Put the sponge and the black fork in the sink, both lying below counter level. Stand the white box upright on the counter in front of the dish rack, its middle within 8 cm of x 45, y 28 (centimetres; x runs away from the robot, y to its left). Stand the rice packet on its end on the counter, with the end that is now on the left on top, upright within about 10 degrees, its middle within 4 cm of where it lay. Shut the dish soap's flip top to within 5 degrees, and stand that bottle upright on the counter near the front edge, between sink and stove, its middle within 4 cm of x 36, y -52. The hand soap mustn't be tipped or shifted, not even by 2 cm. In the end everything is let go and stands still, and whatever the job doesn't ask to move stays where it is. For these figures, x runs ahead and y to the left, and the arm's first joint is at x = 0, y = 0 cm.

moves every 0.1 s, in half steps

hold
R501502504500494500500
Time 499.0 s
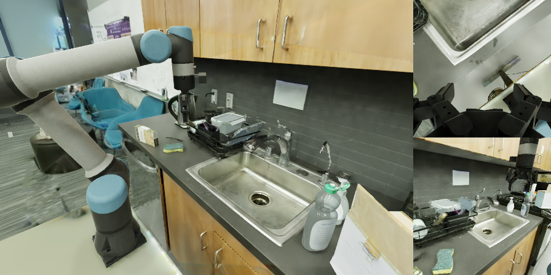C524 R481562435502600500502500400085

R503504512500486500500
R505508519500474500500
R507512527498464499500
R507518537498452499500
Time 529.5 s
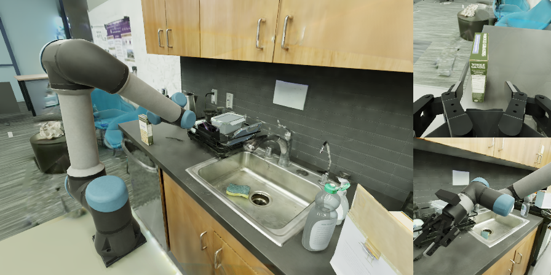C524 R426596530443558558570498571055

R533470510467484457472
R527474510472486462482
R521478509475488467490
R512482505484492477500
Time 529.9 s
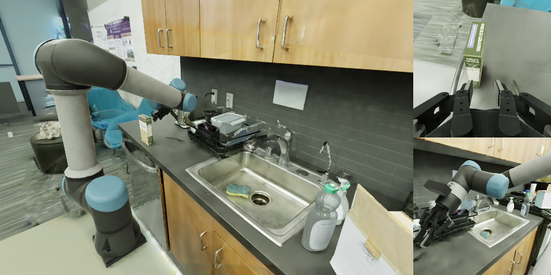C524 R430593531451573547566496575032

R505488505490494486500
R501492504494496493500
R499496502
R499498502
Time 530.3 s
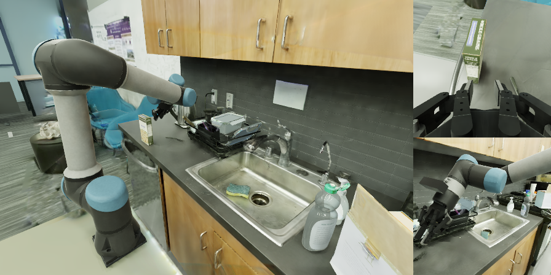C524 R431592531453577544564495576032

hold
hold
hold
hold
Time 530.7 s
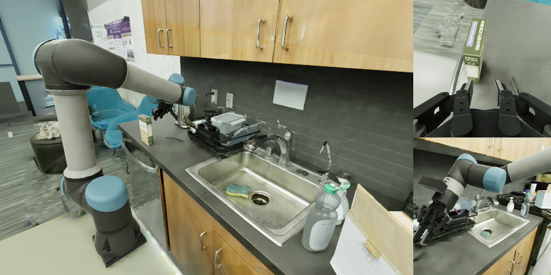C524 R431592531453577543564496577032

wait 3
R503508505497500497500
R516532523489498488500
R531564548477494475500
R548602577464490462500
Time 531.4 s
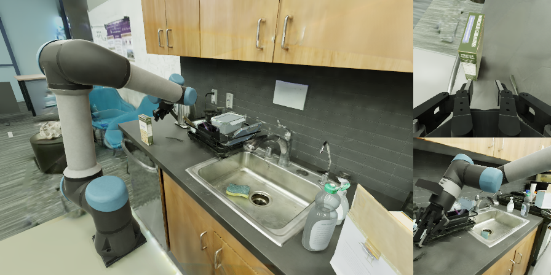C524 R431594533455579541563496577032

R560636600452484448500
R566658615445480437500
R565670622445478429500
R559666619448476431500
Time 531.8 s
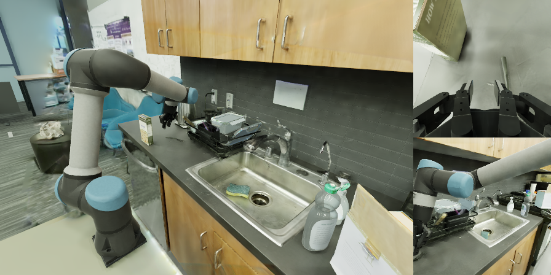C524 R440613547475595518556499583032

R547646606455478435500
R533612582467482449500
R519574553479488466500
R512544530489494480500
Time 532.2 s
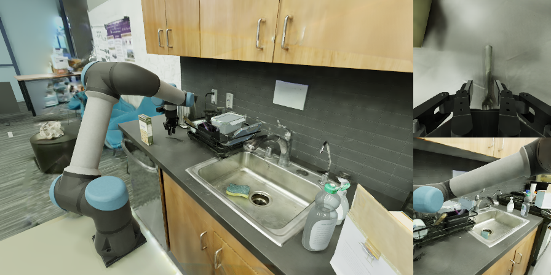C524 R444628558497600502549500587032

R506522515493498489500
R504512507
R503506503
hold
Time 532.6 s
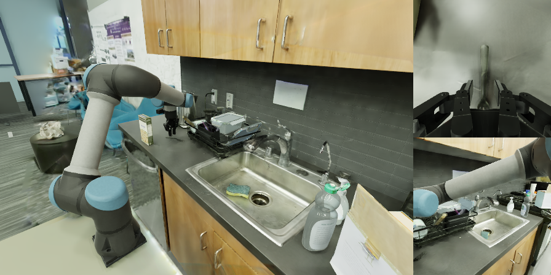C524 R445630559500600500548500588032

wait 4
R498508500
R498518500
R498528500
R496536499
